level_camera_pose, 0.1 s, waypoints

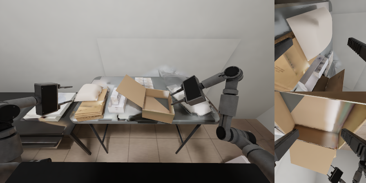R 234 436 439, -59 77 24, -15 18 -97, 68. L -447 416 466, 21 51 83, 13 -86 49, 91. Base. Head 0 40. Camera 590, 0 64 76, 100 0 0
R559609360441577524485518403068 L388604367521551583513414549091 B500500500 E500500

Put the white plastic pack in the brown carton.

R559609360441577524485518403067 L387607367521544587512410542092
